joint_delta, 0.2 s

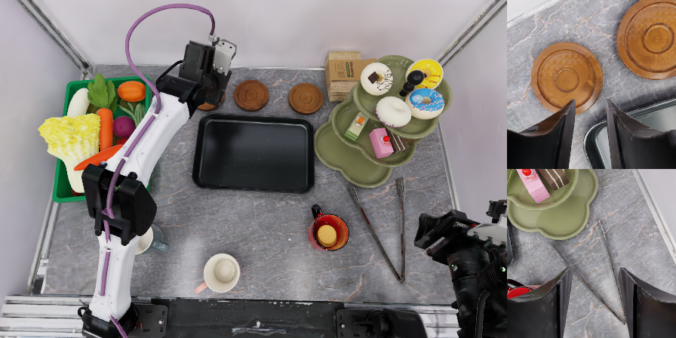R joints -7 35 47 -41 11 6, 221 -359 235, 83 -29 -49, -33 -94 0, 51. L joints -17 145 133 -35 -2 9, 604 122 84, 67 -17 -73, -38 -91 -14, 31. Camera 150 2 766, 31 0 -95, 2 -100 0

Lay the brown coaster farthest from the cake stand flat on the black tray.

R500500500499500500499 L497547515535497497499
